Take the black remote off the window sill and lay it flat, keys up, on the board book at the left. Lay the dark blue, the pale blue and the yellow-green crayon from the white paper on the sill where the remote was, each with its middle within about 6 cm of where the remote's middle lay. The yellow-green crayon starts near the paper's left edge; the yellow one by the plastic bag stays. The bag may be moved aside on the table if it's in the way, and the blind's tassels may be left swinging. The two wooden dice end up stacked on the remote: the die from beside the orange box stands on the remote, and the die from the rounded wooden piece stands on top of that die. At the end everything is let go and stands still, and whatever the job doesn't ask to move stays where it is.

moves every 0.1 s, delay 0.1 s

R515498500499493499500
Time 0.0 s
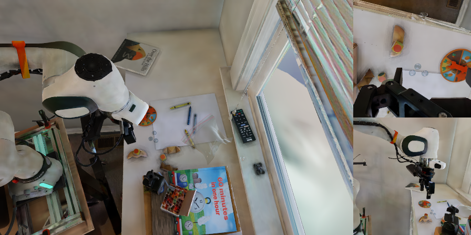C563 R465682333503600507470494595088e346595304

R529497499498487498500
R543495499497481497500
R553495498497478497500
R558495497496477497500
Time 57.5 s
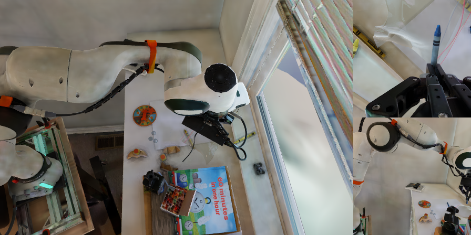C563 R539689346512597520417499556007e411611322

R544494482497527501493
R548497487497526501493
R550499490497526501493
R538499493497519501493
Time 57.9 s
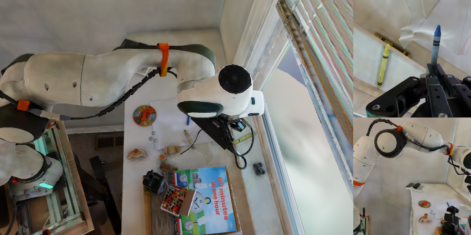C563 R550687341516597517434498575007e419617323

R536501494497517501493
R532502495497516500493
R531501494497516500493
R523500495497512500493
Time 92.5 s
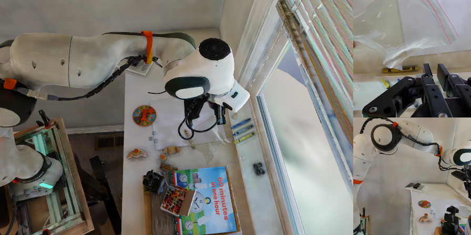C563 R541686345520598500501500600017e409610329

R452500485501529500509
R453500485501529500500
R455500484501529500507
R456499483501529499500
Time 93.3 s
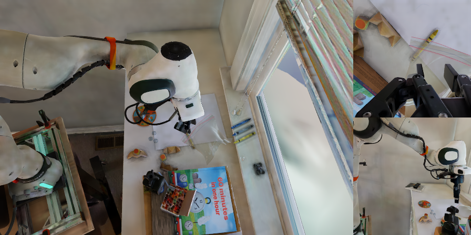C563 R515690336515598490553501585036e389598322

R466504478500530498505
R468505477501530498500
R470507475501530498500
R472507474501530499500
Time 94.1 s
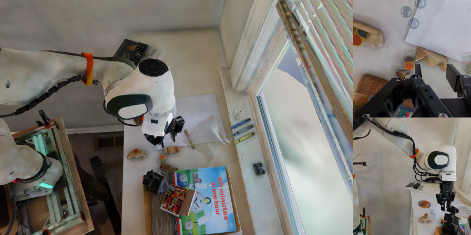C563 R495698325507598484588501548041e379595314

R496498483500514498500
R499497484500513498500
R500497484500512498500
R501497484500512498500
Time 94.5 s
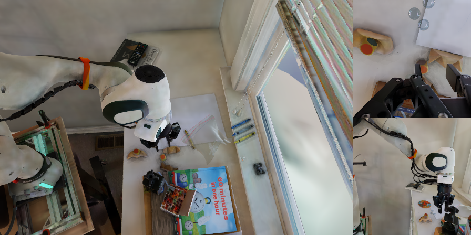C563 R491700322505599484593502538041e377594313

R502497484499511498500
R502496485499511498500
R502496485499510498500
R503495486500509498500
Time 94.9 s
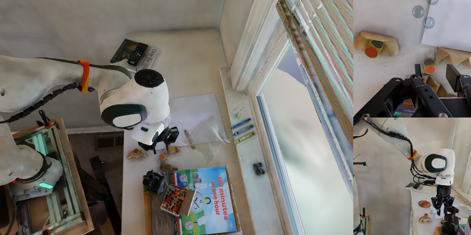C563 R489702320503599483595502531041e376594312

R505493488500507497500
R507492489500506497500
R507491490499505497500
R508491491499505498500
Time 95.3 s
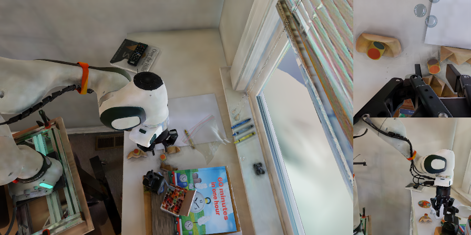C563 R488703319503599484596502528041e376594312

R508491491499504498500
R508492492500503498500
R507493494
R506495497
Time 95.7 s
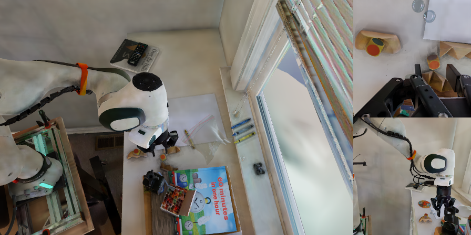C563 R489702318504599484597500525041e375594311

R504497499
R502500501
hold
R500502501
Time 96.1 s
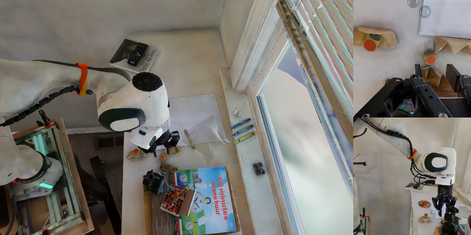C563 R490700317505599484597499524041e375594311

R500502501
R500502501
hold
hold
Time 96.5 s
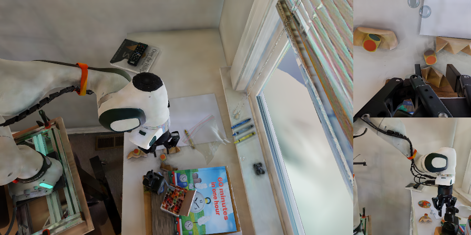C563 R490701317505599484597499524041e375594311

hold
hold
hold
hold
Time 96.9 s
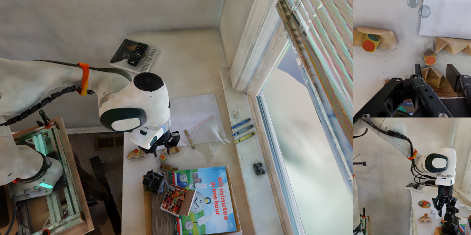C563 R490701317505598483597499524041e376594312

hold
hold
hold
hold
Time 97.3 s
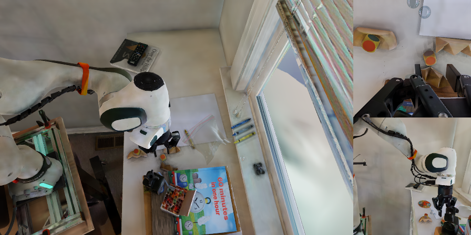C563 R490701317505598483597500524041e376594312

hold
hold
hold
hold
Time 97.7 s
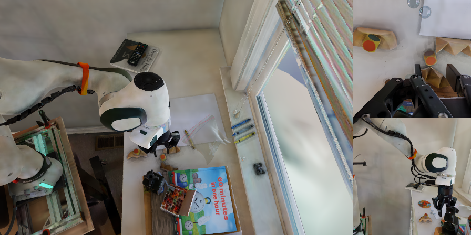C563 R490701317505598483597500524041e376594312

hold
hold
hold
hold
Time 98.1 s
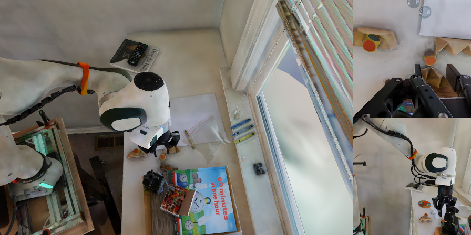C563 R490701317505598483597500524041e376594312

hold
hold
hold
hold
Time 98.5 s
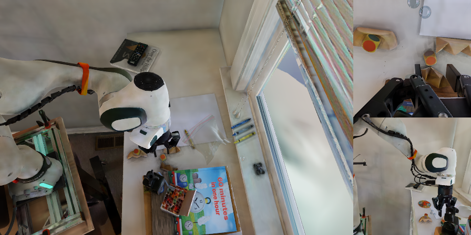C563 R490701317505598483597500524041e376594312

hold
hold
hold
hold
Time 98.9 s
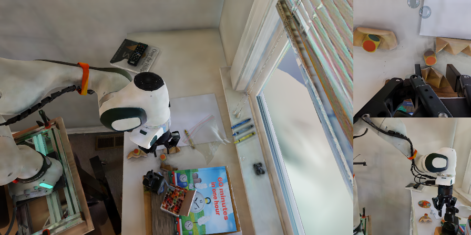C563 R490701317505598483597500524041e376594312

hold
hold
hold
hold
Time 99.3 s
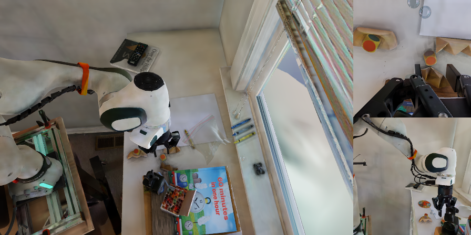C563 R490701317505598483597500524041e376594312

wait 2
R501509498500497500500
R502516497500495500500
R502521496500493500500
R503521496500494500500
R504522495500495500500
R505521494500497499500
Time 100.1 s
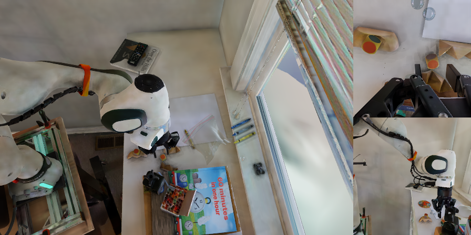C563 R490704317504598483596501528041e377594312

R505520493501497499500
R505519493
R505518493
R505518494
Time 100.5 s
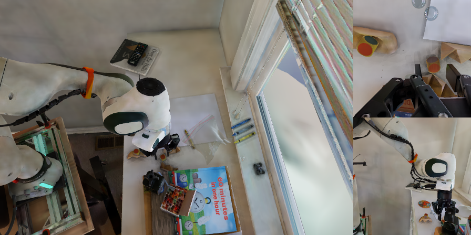C563 R490707316504598482596502529041e379595313

R504518495
R504515496
R503512496
R503510496
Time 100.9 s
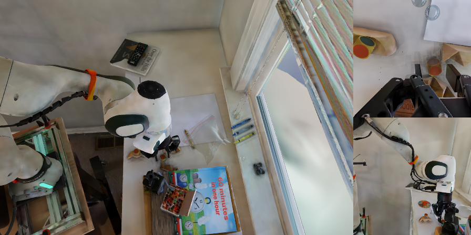C563 R490710316504598482596502529041e380595314

R503509496
R503508496
R503508497
R502508497
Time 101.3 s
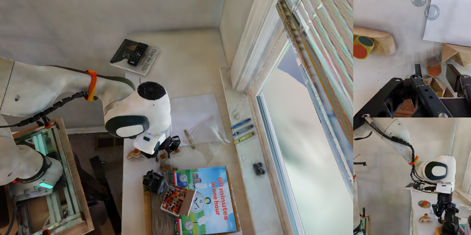C563 R491710316504598482595501530041e380595314

R502506498
R501503499
hold
hold
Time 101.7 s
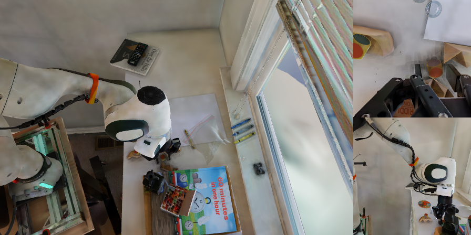C563 R491712315505599483595500531041e381595314

hold
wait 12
R500499501500500500460
R500499501500500500460
R500500501500500500461
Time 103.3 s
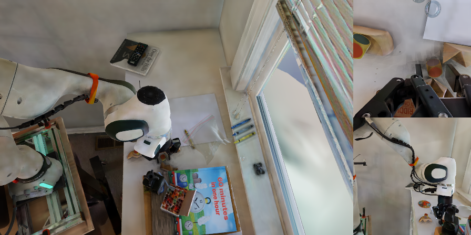C563 R491712315505599484595500531034e381595314

R500500501499500500471
R499500501499500500481
R499500500499500500481
R499500500499500500481
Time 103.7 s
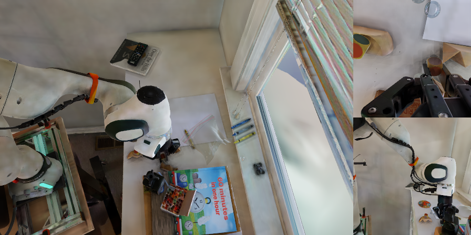C563 R491712315505599484595500531019e381595314

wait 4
R499483504
R498465509
R498456520500495500490
R499454529500490500490
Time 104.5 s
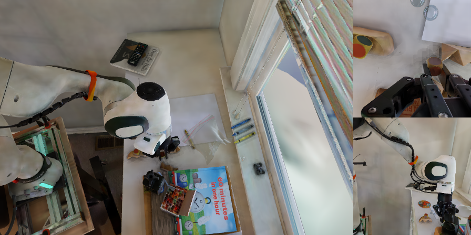C563 R491708317505598483595500532019e379595314

R498462536500486500490
R498472539499483500490
R497481540499482501490
R496487541498481501490
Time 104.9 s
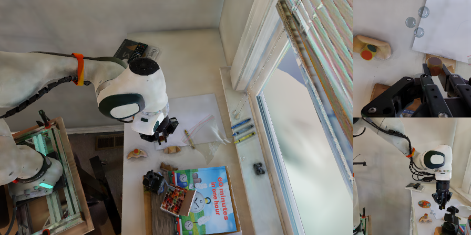C563 R491697329509599485590498543019e374594312

R493492541498481501490
R491495542499481501490
R490498542499481501490
R489499541499481501490
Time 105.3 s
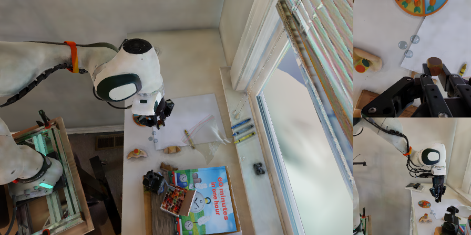C563 R488694343511598486582499558019e373594313

R488501542499481501490
R487501542500481501490
R487502543500481501490
R488503544500481501490
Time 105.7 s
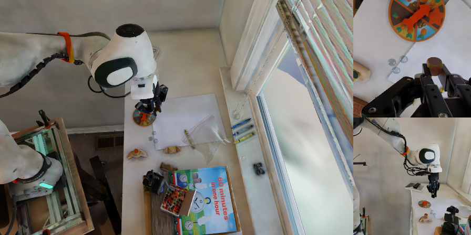C563 R484694356513598487570500571019e372593315

R488503545501481501490
R489504546501482501490
R491504547502482501490
R492505548502482501490
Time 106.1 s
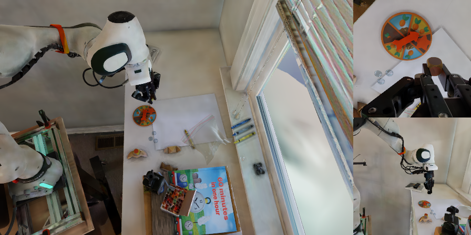C563 R479693369515598488557501582019e372593316

R493506550502481501490
R494506551502481501490
R495506552502482501490
R495506553502482502490
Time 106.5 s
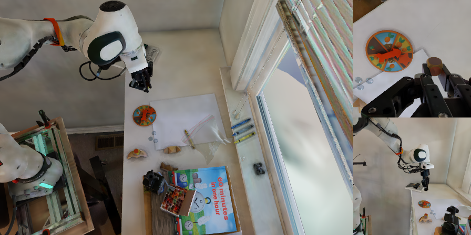C563 R475693382517598491541501591019e372594319

R496506553502482502490
R496507553502482502490
R496507553502482502490
R496507554502481502490
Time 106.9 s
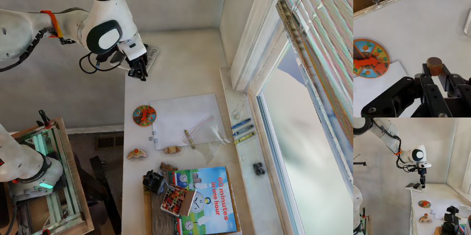C563 R471693396518598494525501597019e373594323

R496507554502481502490
R496507555501481502490
R495507555501482502490
R495507555501482502490
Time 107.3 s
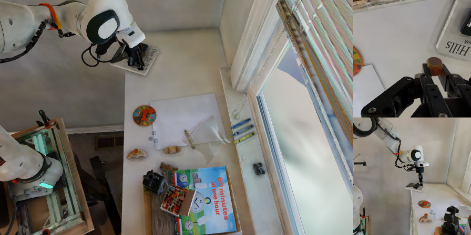C563 R467693410519598497507501600019e375595327

R495508555502482502490
R495508554502482502490
R499507541502487502490
R500510538501487502490
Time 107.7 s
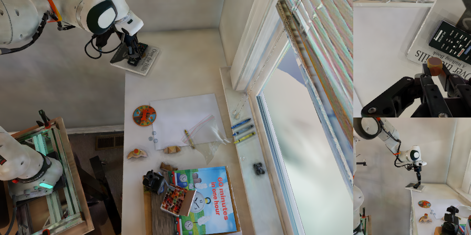C563 R463694423519598500491502600019e378597333

R501512534501488502490
R500513533502488502490
R501512527502491502490
R502515522502494502490
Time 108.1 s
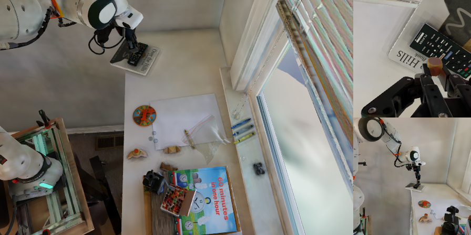C563 R461695431519598502480502598019e379598337

R503517518502496502490
R503518516502497502490
R503517515502498502490
R503516515502498502490
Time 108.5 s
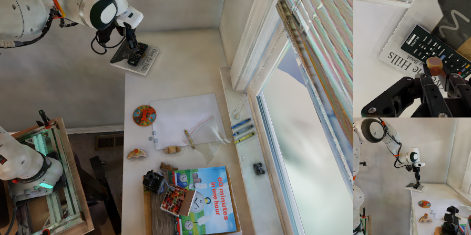C563 R461698434519598502477502597019e381599339

R503515515502499502490
R503515515
R502514514
R503512513
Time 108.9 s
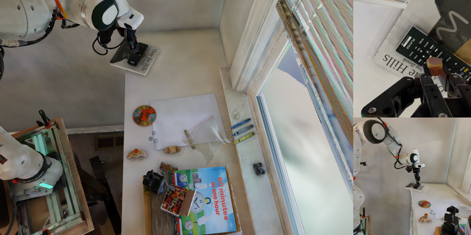C563 R461700436519598502476502597019e382600341

R503510511
R503508510
R503507509
R503507509
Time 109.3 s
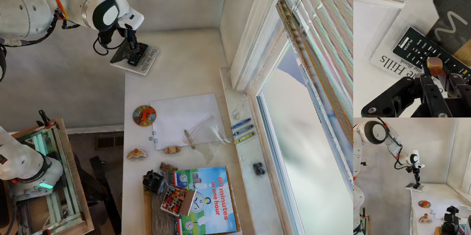C563 R461701436518598502476502597019e382601342

R503507509
R503507508
R502505505
R502503502
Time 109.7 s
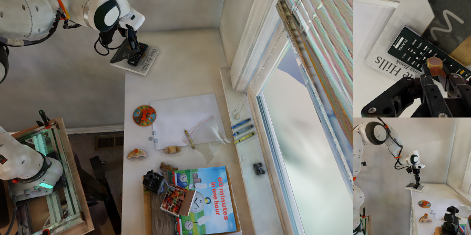C563 R461703438518598504477500597019e383601343

R501502500
R501502499
R500502498
R500502498
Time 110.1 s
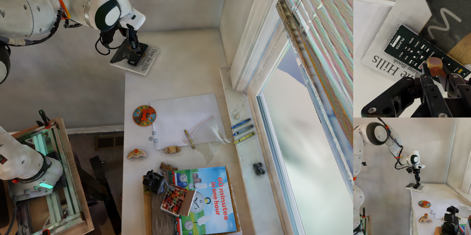C563 R461703439517598504477500597019e383602343

R500502498500499500525
R500502498500499500525
R500502498500500500525
R500500498500500500517
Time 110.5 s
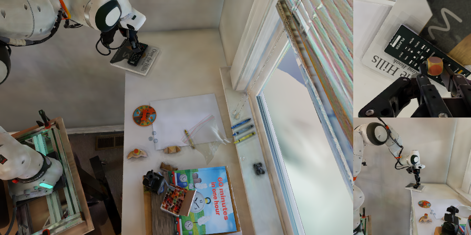C563 R461703439517598504476500597031e383602343

R500497498500500500508
R499496499
R499496499
R499496499
R499496499
R499496499
R499496499
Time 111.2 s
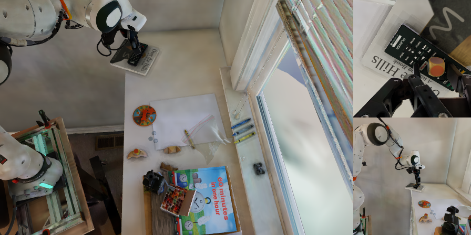C563 R462704439517598504476500597044e384602344

R498498499
R498481498
R498464497
R498461488499502501500
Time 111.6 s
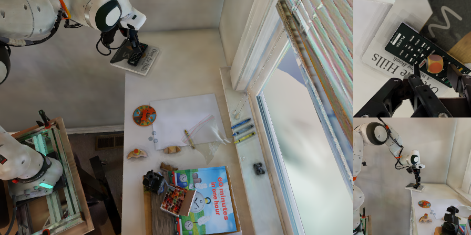C563 R462701439517598505476499597044e383601342

R499464480499503501500
R500479468499505502500
R500492458499506502500
R499502451499506503500
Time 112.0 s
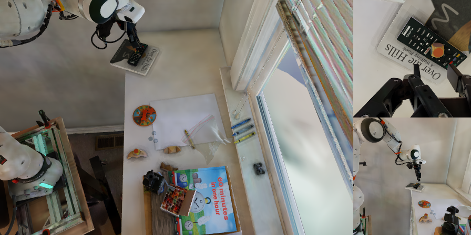C563 R462691434517598505479499598044e380599338

R497506447499507503500
R496505446499507503500
R496504447499507502500
R495503448500507502500
